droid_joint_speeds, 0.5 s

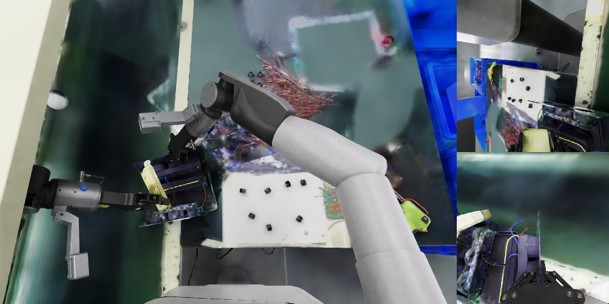R joints 69 0 -91 -49 40 20 63, 380 183 99, -35 58 -74, 93 29 -22, 3. L joints 28 65 -15 -118 18 -67 -49, 240 181 187, -1 -75 -66, -11 65 -75, 46. Camera 157 8 848, 31 1 -95, 0 -100 -1

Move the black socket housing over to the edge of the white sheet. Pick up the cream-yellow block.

[-0.02, -0.01, -0.01, 0.03, -0.01, -0.02, 0.00, 1.00, 0.02, 0.32, 0.19, 0.01, 1.03, -0.01, 1.29, 1.00]
